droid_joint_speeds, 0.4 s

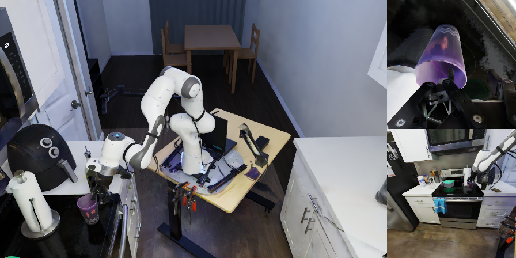R joints 33 8 -40 -130 -2 162 6, 626 -86 145, 39 -14 -91, 17 98 -8, 53. Camera 1107 802 1160, -67 -48 -56, -58 81 0

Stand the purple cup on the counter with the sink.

[-0.09, 0.07, 0.09, 0.03, 0.09, 0.04, -0.07, 0.39]
